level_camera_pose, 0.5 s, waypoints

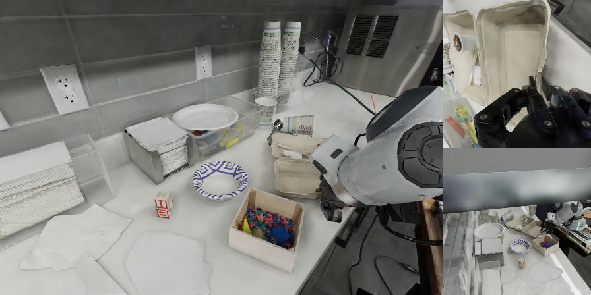R 253 396 392, 11 78 61, -13 62 -77, 17. Camera 432, 0 54 84, 100 0 0
R563599348511578561487562423017

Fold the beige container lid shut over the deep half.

R562601348510580559486560421000
